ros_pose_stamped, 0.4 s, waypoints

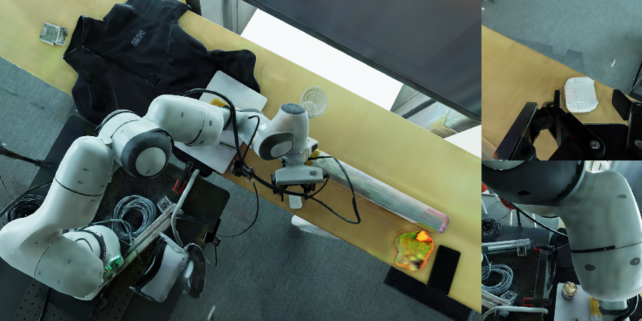R 435 -460 30, -56 -41 -72, -55 84 -5, 71. Camera 289 -334 1480, 12 6 -99, 49 -87 1
pose: {position: {x: 0.4352, y: -0.4597, z: 0.0302}, orientation: {x: 0.255, y: -0.891, z: 0.131, w: 0.353}}
gripper: {position: 0.0715}

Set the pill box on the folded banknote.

pose: {position: {x: 0.4314, y: -0.4684, z: 0.0176}, orientation: {x: 0.254, y: -0.893, z: 0.139, w: 0.344}}
gripper: {position: 0.0719}
